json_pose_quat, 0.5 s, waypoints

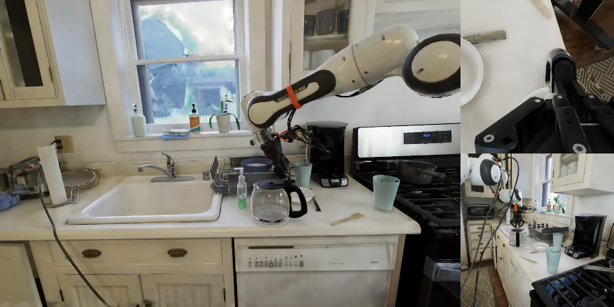R 626 122 152, -31 -28 -91, -67 74 0, 13. Camera 49 677 453, 85 -47 -23, -49 -87 -4
{"arm": {"position": [0.626, 0.122, 0.152], "rotation": [0.200, 0.352, -0.911, 0.079], "gripper": 0.013}}

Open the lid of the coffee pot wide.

{"arm": {"position": [0.625, 0.120, 0.158], "rotation": [0.116, 0.356, -0.926, 0.044], "gripper": 0.000}}
